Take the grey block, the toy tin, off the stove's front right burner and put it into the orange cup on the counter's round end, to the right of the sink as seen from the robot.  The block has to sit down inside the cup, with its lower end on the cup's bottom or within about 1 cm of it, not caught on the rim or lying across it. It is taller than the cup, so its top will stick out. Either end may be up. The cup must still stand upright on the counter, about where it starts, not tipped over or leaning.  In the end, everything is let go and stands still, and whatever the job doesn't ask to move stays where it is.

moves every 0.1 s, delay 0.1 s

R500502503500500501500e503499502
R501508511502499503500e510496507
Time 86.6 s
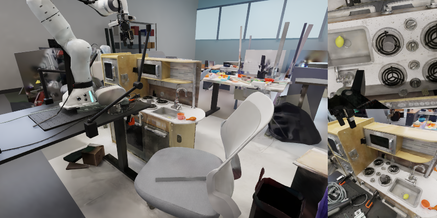C521 R434510599510599500434506575087e351433506

R503518523504498507500e522492515
R506531538506497511500e537489526
R510545550508496514500e551487539
R515559559509496516500e563488553
R520572563508498517500e570492567
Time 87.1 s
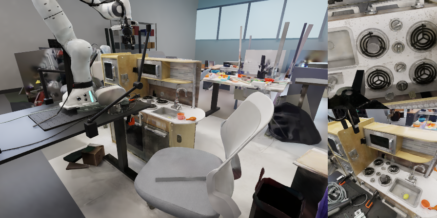C521 R434519607501600506432496573087e359431512

R525585562507500516500e574500579
R530597558505503514500e573509589
R535609549503505510500e569521596
R539617538500506506500e562532599
R543621524497506501500e552542599
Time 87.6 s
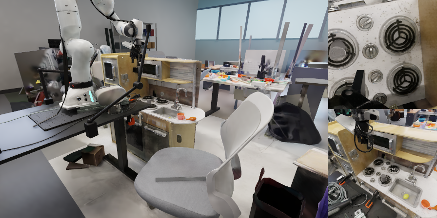C521 R442552625484598514437479575087e382432537

R546620510494506496500e541551596
R548613498493505492500e531556589
R548603488492504490500e521558579
R546588481492503488500e513557568
R542571479492502488500e507551556
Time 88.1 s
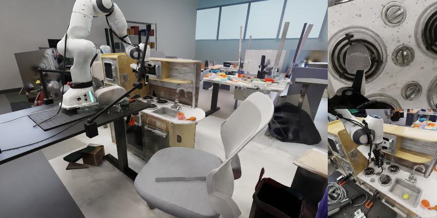C521 R455594624488599507443487581087e396447568

R536553482493500489500e502542543
R527533489496499491500e500530529
R518516497498499494500e498517517
R512505501500499496500
R508498503
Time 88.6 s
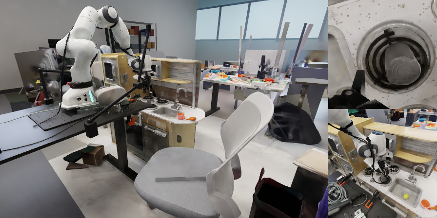C521 R464612617498600499443500582087e398461582

R506496503
R504497502
R503497501
R502498501
hold
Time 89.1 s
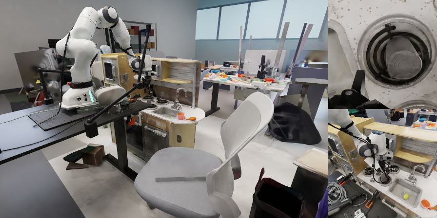C521 R466612618500600499443500582087e398461582

hold
hold
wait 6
R501510501
R502518503
R502531504
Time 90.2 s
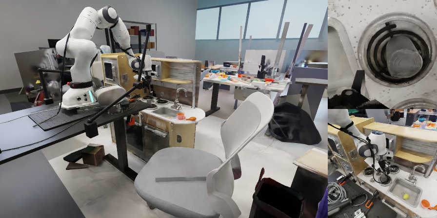C521 R466612618500600499443501582087e398462583

R502541506
R503541507
R505536507
R505524508
R505513509
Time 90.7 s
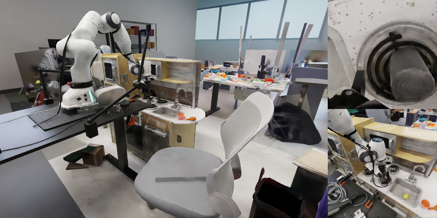C521 R466624617501600498442503582087e400469587

R504505510503501501460
R503502510503501502460
R502501509503500502460
R501501506502500502460
R500501503501500501460
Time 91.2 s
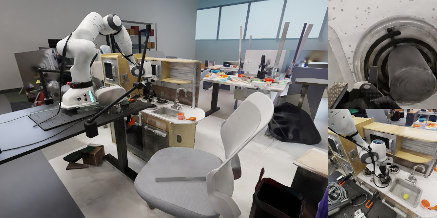C521 R467625619501600499443501582059e402471587

R499501501500500501460
R498501500499500501460
R497501500499500501462
R498501499499500501462
R498501499499500501462
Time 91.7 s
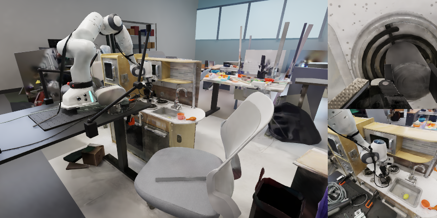C521 R467625619500600500443500582037e404472587

R498501499
R498501499
R498501499
R499501498
R499501498
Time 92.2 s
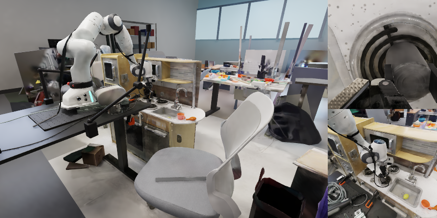C521 R467626620500600500443500582037e403472587

R499501498
R499501498
R499501498
R500501498
R500501498
R500501498
R500501498
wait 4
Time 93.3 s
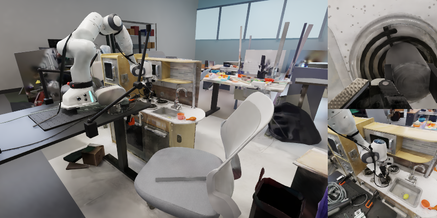C521 R467626620499600500443500582037e403472587

hold
R501490498
R502480497
R515465485
R527450475
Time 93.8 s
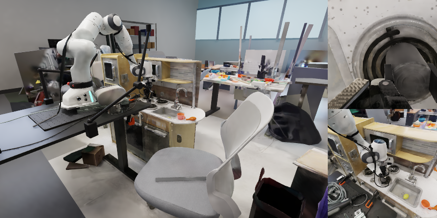C521 R467625618500600498443501582037e403471587

R543448462
R552450452504500501490
R558461446505499501490
R561470442505498501490
R562478443504497501490
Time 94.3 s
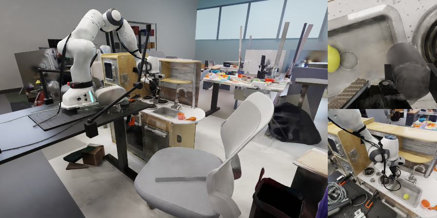C521 R485614601501600496445504583037e408466580

R564482447504497501490
R567486451504497501490
R570490452504497500490
R573495451504496499490
R575499450503496499490
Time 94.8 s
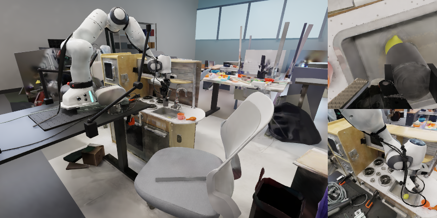C521 R507611576499600497445502584037e421468569

R571502454503496499490
R568504459503496499490
R555506472503496498490
R544508484503496498490
R530505498503497498490
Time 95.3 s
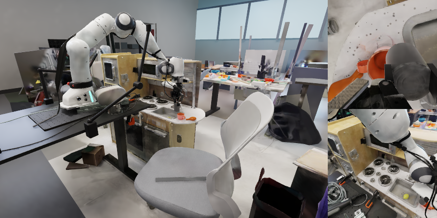C521 R527614555498600497445501584037e434477561

R521500507503497498490
R515495512504497498490
R512491512504497498490
R511490510504497498490
R510489510504498498490
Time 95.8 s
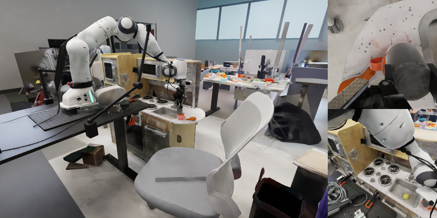C521 R531617554498600496444502583037e437482560

R508491508504498499490
R505493505504499499490
R501495503503499500490
R499496501
R497497502
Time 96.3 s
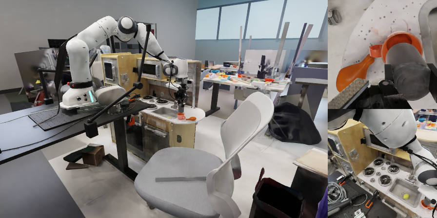C521 R534615556500600499442501582037e437482559

R497498502
R497499502
R497500501
R497501499
R497501499
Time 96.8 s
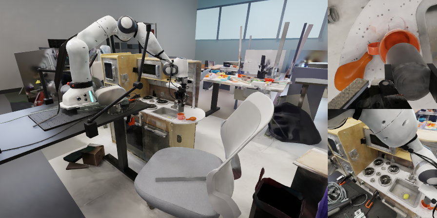C521 R534614556500600500442500582037e437481558

R497500499
hold
hold
hold
hold
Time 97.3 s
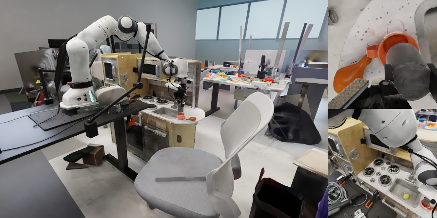C521 R533614556499600500443499582037e437481558

hold
R502501498
R502501498
R502501498
R506506498
R509511498
R509518498
R510524498
R510529499
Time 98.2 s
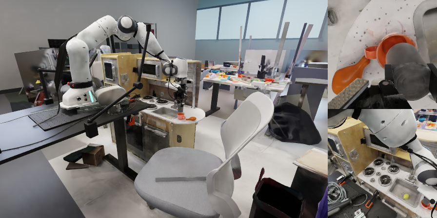C521 R532615556499600500443499582037e437481558

R512531499
R512533501
R512533502
R508531501
R503534499
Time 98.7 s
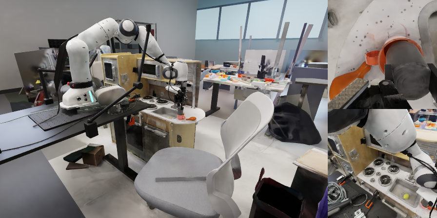C521 R533622556499600499443500582037e439486559

R504526499
R507517501
R509510503
R510507504
R510507504
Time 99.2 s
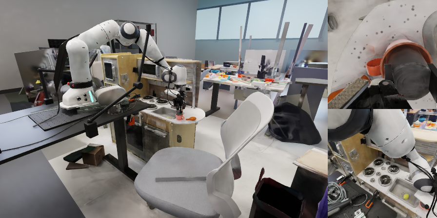C521 R531627555499600498443500582037e440489559

R509507503
R508507502
R506507501
R504505500
R502502501
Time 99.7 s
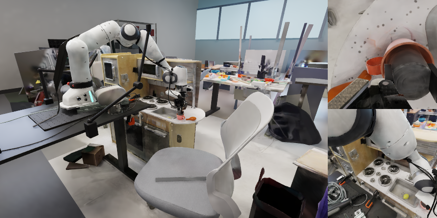C521 R533629555500600500443500582037e441491558

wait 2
R498500500
R498499499
R498499499
R498499499
R498499499
R498499499
R498499499
R498499499499500500524
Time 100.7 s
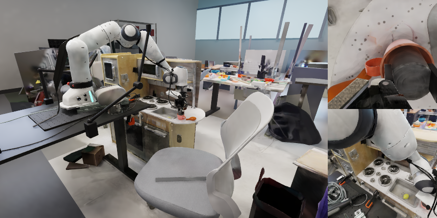C521 R534629556500600500443500582037e441492558

R498499499499500500524
R498499499499500500524
R498499499499500500518
R498499499500500500508
R499499499
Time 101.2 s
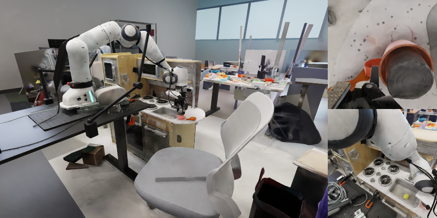C521 R534629556500600500442500582061e441492558

R500498498
R500498499
R500498499
R500498500
R499498500
R499498500
R499490500500500500526
R499482500500500500526
R497465500500500500524
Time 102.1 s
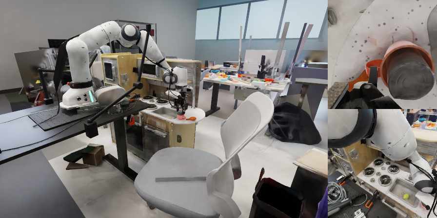C521 R534629555500600500443500582069e441490558

R495451500500500501514
R488442500500500502505
R481438499
R477449498500499503500
R475460497500499503500
